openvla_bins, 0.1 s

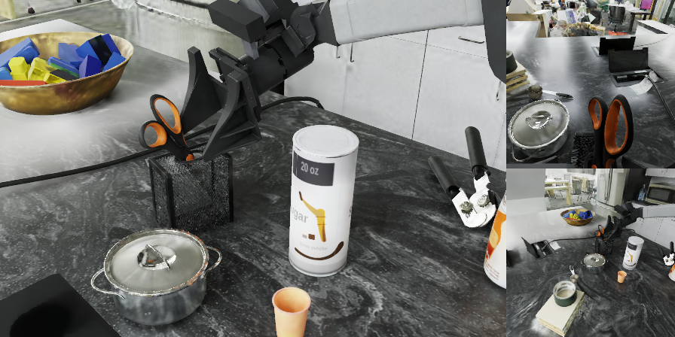R -76 -36 763, -79 54 -29, -56 -45 69, 73. Camera 488, 0 -86 -50

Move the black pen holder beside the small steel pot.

128 132 130 127 129 127 251
